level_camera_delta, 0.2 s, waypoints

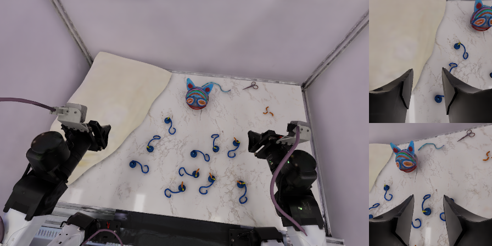R 244 596 250, -6 25 97, 95 32 -3, 44. L -258 566 263, 19 33 93, 98 -5 -18, 43. Camera 864, 1 90 44, 100 -1 0

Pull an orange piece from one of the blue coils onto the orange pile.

R478516501478498498476 L538513501497517512478
